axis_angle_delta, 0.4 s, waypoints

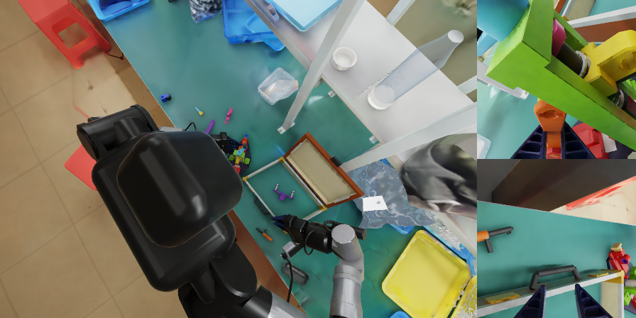R 208 -223 125, -48 54 -69, 1 79 61, 27. L 293 118 67, 77 -57 -28, -57 -43 -70, 14. Camera 118 -109 1044, 13 19 -97, 81 -58 0

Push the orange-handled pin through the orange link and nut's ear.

right position: -2.6 -4.0 -4.7; rotation: -0.18 0.59 -0.79 47.0; gripper: 2.8
left position: 0.0 0.0 0.0; rotation: 0.58 0.81 -0.08 0.1; gripper: 0.0
